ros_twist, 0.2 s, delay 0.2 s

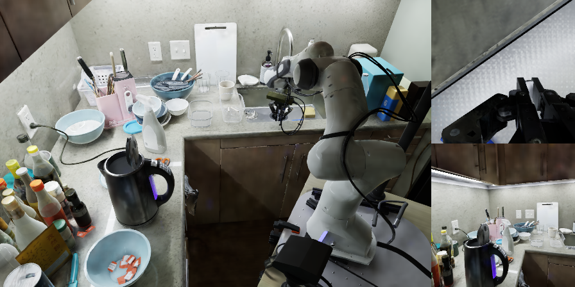R 389 -608 126, 1 9 -100, 100 0 1, 11. Camera 51 690 984, 39 -68 -62, -87 -49 0

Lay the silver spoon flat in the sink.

twist: {linear: {x: 0.002, y: 0.000, z: -0.104}, angular: {x: 0.00, y: 0.00, z: 0.00}}
gripper: {position: 0.000}
